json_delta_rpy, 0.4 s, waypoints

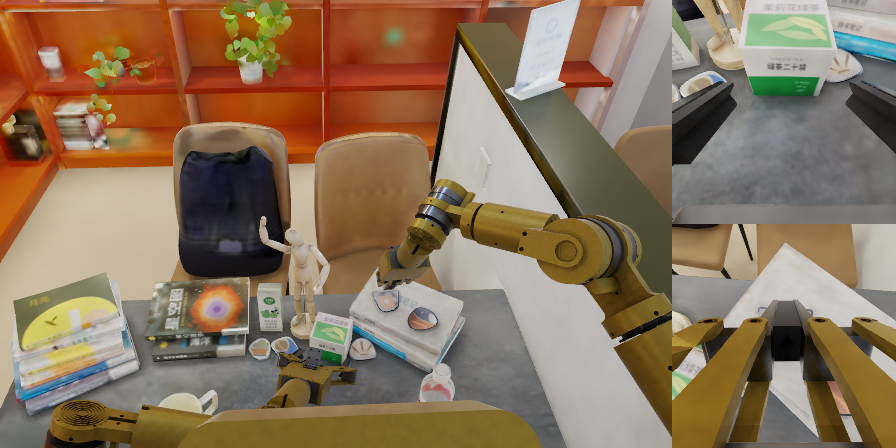R 695 -156 136, 50 4 -86, 9 -100 1, 0. L 557 -5 56, 73 -22 -64, -29 -96 0, 91. Camera -111 15 1014, 76 -4 -65, -5 -100 1

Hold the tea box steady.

{"right": {"position": {"x": 0.0, "y": -0.1, "z": -0.2}, "rotation": {"roll": 0.1, "pitch": -0.1, "yaw": 0.0}}, "left": {"position": {"x": 41.2, "y": -6.3, "z": -28.8}, "rotation": {"roll": 0.1, "pitch": 0.1, "yaw": 0.2}}}
